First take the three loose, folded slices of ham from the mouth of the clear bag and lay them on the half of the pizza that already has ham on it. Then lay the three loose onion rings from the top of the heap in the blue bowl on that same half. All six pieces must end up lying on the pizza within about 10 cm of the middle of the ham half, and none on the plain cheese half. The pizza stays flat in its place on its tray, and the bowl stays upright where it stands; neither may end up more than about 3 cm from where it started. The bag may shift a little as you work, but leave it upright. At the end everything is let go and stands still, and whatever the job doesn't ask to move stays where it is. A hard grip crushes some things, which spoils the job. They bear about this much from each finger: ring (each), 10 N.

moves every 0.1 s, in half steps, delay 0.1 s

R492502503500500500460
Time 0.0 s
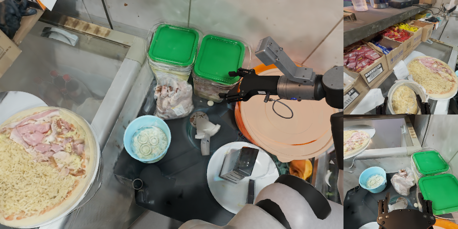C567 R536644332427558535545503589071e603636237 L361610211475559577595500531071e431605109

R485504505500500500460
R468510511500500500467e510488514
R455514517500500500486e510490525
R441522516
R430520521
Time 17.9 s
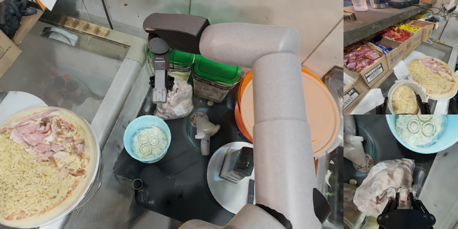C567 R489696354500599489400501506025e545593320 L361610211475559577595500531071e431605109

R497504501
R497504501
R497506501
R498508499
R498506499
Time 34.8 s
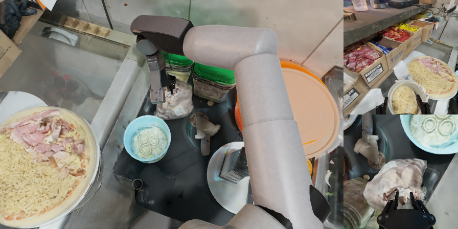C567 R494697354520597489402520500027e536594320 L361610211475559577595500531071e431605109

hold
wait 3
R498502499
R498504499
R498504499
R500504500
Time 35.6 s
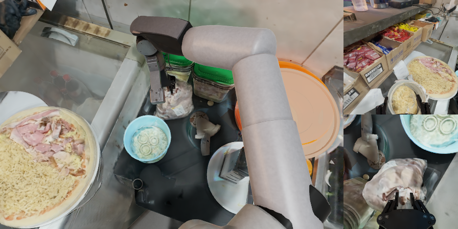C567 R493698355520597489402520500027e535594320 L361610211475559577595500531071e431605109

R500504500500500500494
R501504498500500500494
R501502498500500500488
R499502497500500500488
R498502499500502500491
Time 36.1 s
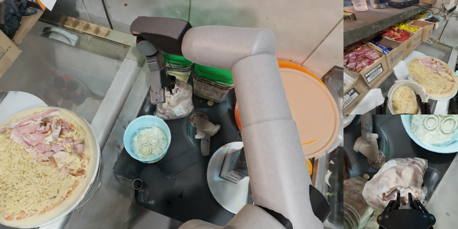C567 R494698355520597490402520500019e535595320 L361610211475559577595500531071e431605109

R498500499500500500494
R499500497500500500494
R498500499500500500504
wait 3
R494480500499500504500
R489458502499500508500
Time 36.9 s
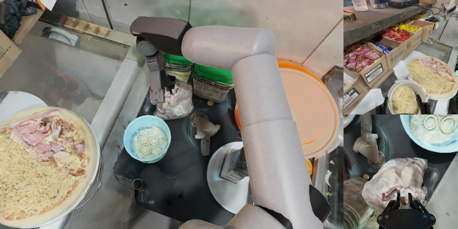C567 R493698355520597489402520501019e535594320 L361610211475559577595500531071e431605109

R486428510501500515500
R487410512502500518500
R493390508505502515500
R497378503507502511500
R466392477508502512500
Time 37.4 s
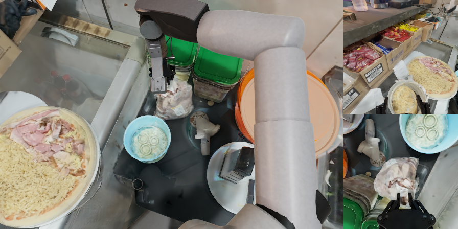C567 R491679355510599490400510501019e544585319 L361610211475559577595500531071e431605109

R435414452508502512500
R413444431505500508500
R404466427506500507500
R400480424506498507500
R400480424506498507500e442466489
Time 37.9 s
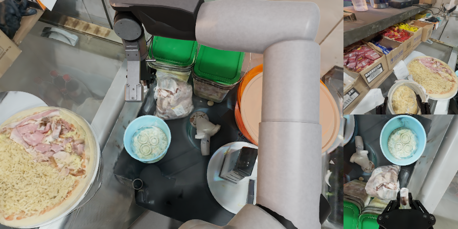C567 R473664341501600495400502505019e544577317 L361610211475559577595500531071e431605109

R401480422506500507500e435464486
R404482427509500505500
R404482425506498507500
R399482421506498507500
R403486423506500507500
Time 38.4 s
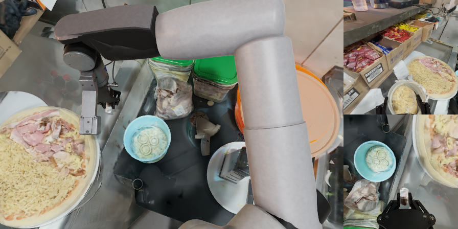C567 R447660321495600500400495506019e527571313 L361610211475559577595500531071e431605109

R403486423504500506500
R420500435504500506500
R432514449504500506500
R453530461e445506475
R459540467e449510476
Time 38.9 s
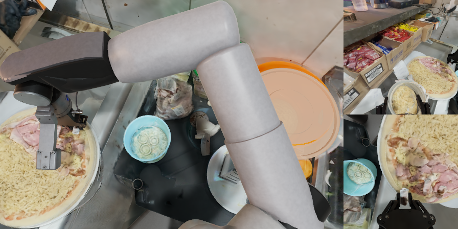C567 R427660304489599503401489506019e511571308 L361610211475559577595500531071e431605109

R474540484
R482538487
R491522495
R499508497
R501500498500500500514
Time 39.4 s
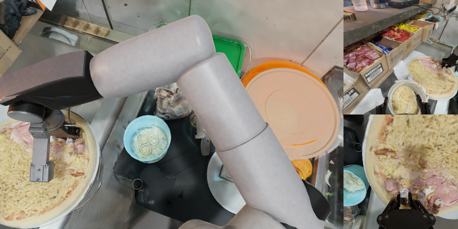C567 R421668300489599504401489506018e503574304 L361610211475559577595500531071e431605109

R501500498500500500514
R500500500499500497510
hold
hold
hold
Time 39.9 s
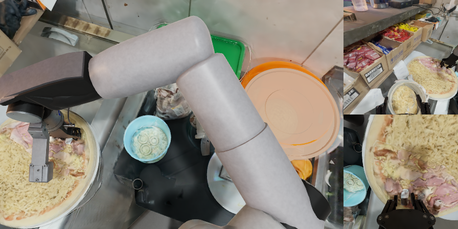C567 R421668300490599503401490506031e503574304 L361610211475559577595500531071e431605109

hold
hold
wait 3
R503478499
R507454498
R529444502497506501500
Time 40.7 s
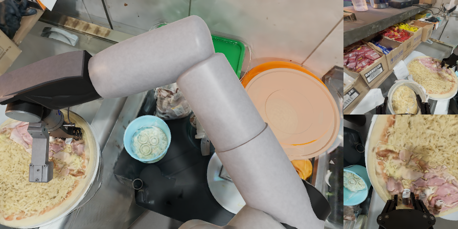C567 R422666300491600503401491506031e505573305 L361610211475559577595500531071e431605109

R555448508496512500500
R591476513490520498520
R614502515488524498520
R626520518487528495512
R625526515485528494500
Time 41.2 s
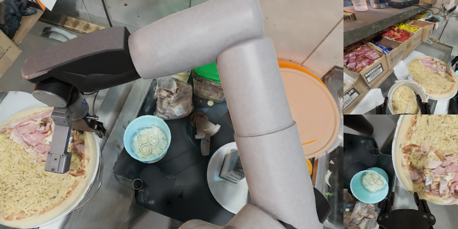C567 R442661302493600496403494522050e522568311 L361610211475559577595500531071e431605109

R608540515487522495500
R589554512491518496500
R570566507496510499500
R558576505
R547582501e534558517
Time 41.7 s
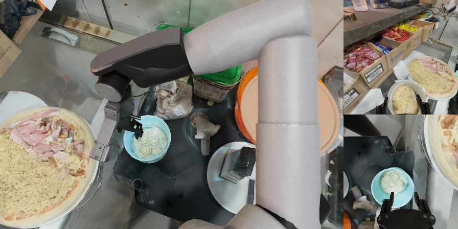C567 R465673305495599490407499537050e541574316 L361610211475559577595500531071e431605109

R540586500e528568517
R528570494
R521552495
R510526497
R507510498e507514503
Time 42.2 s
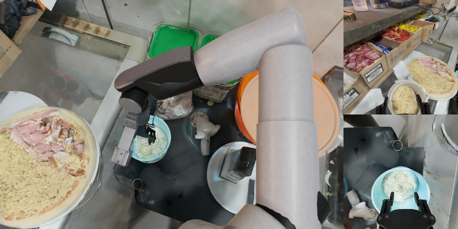C567 R473690305495599489407500537050e546584319 L361610211475559577595500531071e431605109

Re508510501
hold
hold
hold
R499524497500498500500
R498550495500494500500
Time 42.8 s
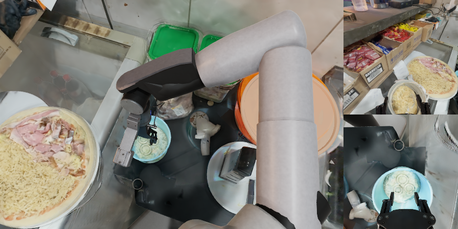C567 R473691305495599489407500537050e546587319 L361610211475559577595500531071e431605109

R502576490498490499500
R505590487498488499500e478560507
R507576488499492497500e486558503
R504558484496496499500
R498540493
